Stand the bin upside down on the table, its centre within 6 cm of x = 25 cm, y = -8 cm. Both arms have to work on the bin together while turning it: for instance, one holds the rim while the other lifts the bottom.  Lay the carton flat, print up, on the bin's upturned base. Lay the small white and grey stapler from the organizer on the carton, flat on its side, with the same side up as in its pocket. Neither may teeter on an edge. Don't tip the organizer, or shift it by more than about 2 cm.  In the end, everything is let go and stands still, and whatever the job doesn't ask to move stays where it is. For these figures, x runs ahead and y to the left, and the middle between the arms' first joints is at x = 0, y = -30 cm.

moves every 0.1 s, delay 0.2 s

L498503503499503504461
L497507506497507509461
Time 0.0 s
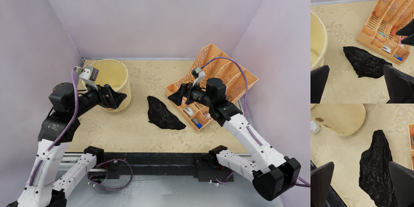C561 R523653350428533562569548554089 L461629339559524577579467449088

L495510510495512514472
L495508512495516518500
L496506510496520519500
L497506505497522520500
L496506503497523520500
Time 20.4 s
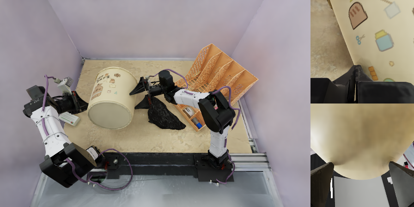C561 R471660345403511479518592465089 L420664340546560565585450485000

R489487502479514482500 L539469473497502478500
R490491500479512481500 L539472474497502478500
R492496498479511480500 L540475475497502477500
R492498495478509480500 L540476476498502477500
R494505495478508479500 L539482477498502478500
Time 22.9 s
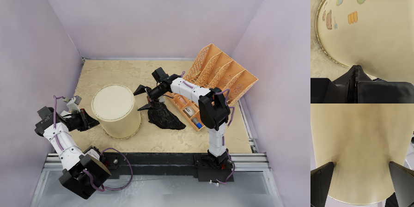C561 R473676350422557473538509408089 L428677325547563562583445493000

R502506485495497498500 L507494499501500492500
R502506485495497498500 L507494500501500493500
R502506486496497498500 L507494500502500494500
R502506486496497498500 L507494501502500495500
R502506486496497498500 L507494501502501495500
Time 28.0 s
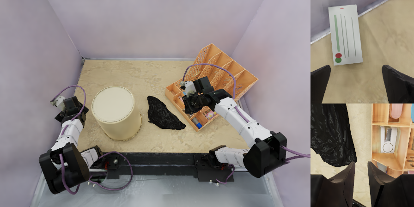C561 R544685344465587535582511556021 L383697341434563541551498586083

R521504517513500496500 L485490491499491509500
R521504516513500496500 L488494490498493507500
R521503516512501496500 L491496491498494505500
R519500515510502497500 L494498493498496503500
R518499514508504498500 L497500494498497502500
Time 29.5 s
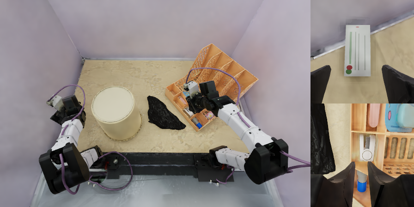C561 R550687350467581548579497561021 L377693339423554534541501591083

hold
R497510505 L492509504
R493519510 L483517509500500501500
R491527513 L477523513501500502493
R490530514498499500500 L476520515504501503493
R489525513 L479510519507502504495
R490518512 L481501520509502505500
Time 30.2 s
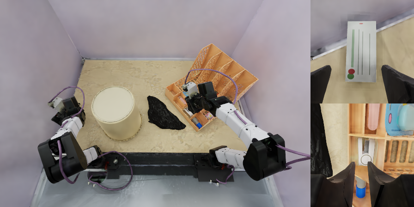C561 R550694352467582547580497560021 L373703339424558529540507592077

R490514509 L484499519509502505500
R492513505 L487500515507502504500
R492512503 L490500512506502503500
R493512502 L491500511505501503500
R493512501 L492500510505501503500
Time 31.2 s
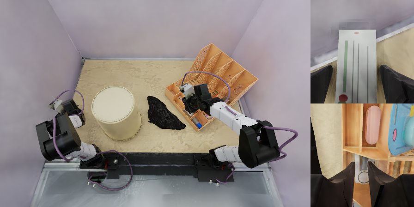C561 R548701357467581549579496561021 L367710343422555532540504591077

R496506498 L496493506504501502500
R496506498 L496494506503501502500
R496506498 L497494506503501502500
R496506498 L497495505503501501500
R497504497 L498497503
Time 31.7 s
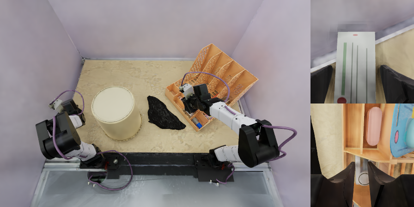C561 R547702357466581549579496561021 L366709344422553533541503591077

R498502498 L499498502
hold
hold
hold
hold
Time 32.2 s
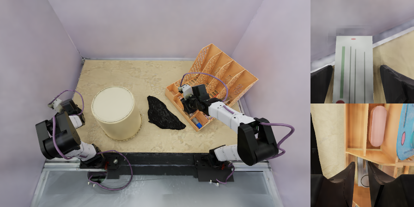C561 R547703356467582547579497561021 L366708345422552535541501591077

R499502499 L500502499
R499504499 L499505498
R499507499 L499506498500500500495
R500509500 L500508497499500500495
R500508501 L500506498
R500508501 L500503499500500500493
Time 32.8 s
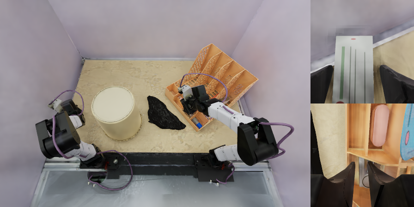C561 R546704356466581547579497561021 L365709345422552535541501591074

R501508499 L500501500500500500493
R501507498 L500501499500500500484
R501505498 L500502499500500500488
R501502499500499500480 L500502499500499500479
R501501499500499500480 L500502499500499500486
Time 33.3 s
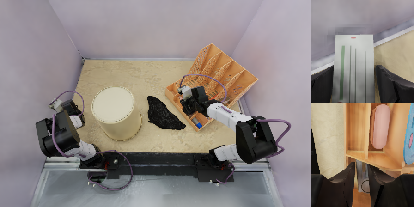C561 R546706356467581548579497561021 L365710345422552535542501591059

R501502498500499500485 L500502499499499500487
R501502498499499500485 L500502498499499500487
R501502498499499500485 L501502498
R500502498 L501502498
R500502497 L501502498
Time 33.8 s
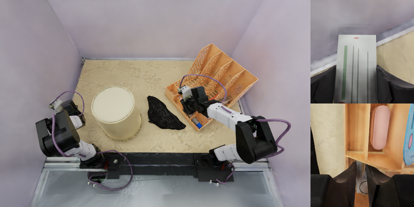C561 R546706356466581548579497561016 L365710345422551535542501591055

R499502497 L501502498
R500502497 L500502498
R499502497 L500502498
R500501498 L500502498
R500501498 L501502498
R500501498 L501502498
R500501498 L501502498
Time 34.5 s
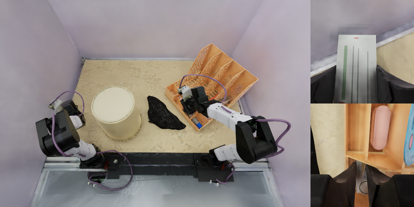C561 R546706356466581548579497561016 L365710345421551535541501591055

R500501498 L501501498
R500501498 L501501498
R500501498 L501502498
R500501498 L501502498
R500498499 L501487498
R499495500 L501473498
R499491500 L504459499499502499490
R499487501 L504446504502503501490
R499484503 L503439510504504502490
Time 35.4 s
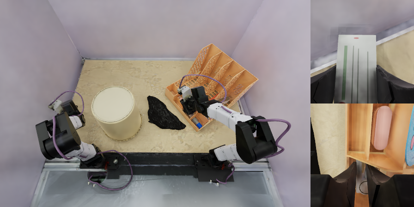C561 R546706356465581547578497562016 L366709342422554532540504591055

R499479506 L508440511504506502490
R499474509504502499490 L513443510503508501490
R500471510505502499490 L516444509503509501490
R500472511505502500490 L513454508503508501490
R500468511506502500490 L513453509504508501490
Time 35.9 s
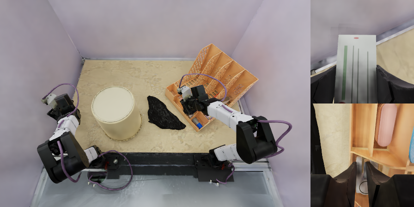C561 R546705354465584543578500563016 L369692342423554534543504590055

R500465512507502500490 L515452509504509501490
R500461512507502500490 L518444510504510501490
R500464512508502500490 L514447512506509502490
R500463513508502500490 L514446511506510502490
R500462513508502500490 L516449508505510501490
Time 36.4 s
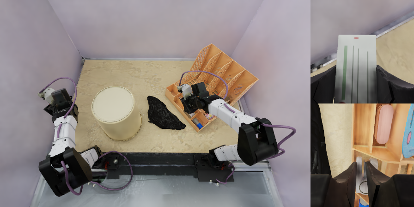C561 R546700354466585541578501563016 L375679341426555538549505587055

R499458513508502500490 L519443508505511501490
R499461513509502500490 L516447509506509502490
R498455511509502501490 L522441508506511502490
R496450508509502501490 L530439505505512501490
R493446506509502501490 L538440504505513501490
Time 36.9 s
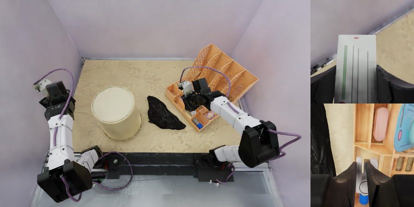C561 R546693353466585540578501563016 L381663342429555545556504583055

R491446503510503501490 L542446502506512502490
R491450501509503501490 L542458497506510501490
R495461503508504500490 L528471496505505501490
R493462504509504501490 L526471496506504500490
R491461504509503501490 L529469497507503500490
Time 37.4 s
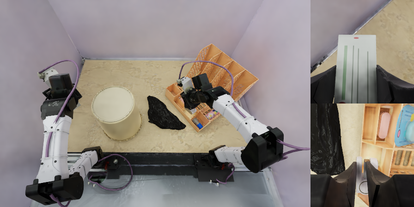C561 R542682351465584540576501565016 L396650343438555556570505572055

R487456502510502502490 L537465498508505500490
R489457506511503503490 L530468500509504500490
R488458506512502504490 L527472498508502500490
R487459504512502504490 L528473497507501499490
R483456503513501504490 L536470498507503499490
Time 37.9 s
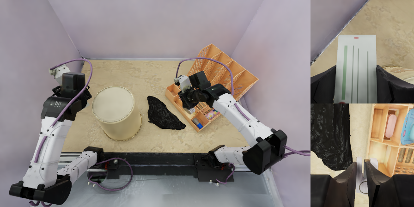C561 R538676348464585539575501566016 L409644342445555563577506563055

R485458506513501505490 L529473500507502498490
R486457506513502505490 L527480497507500498490
R486457506512502506490 L528484495507501498490
R481454504513501506490 L537483495507503498490
R484459505512501506490 L528483497508502497490
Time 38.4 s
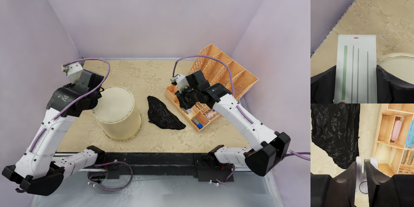C561 R533669345461583540572500569016 L423640342449555566582507556055

R485459505512501506490 L526487498507500497490
R486459505512502506490 L527492497507501497490
R482455504513501506490 L536492497507503497490
R483459505512501506490 L531492499507503496490
R483459505512501506490 L529493500507502496490
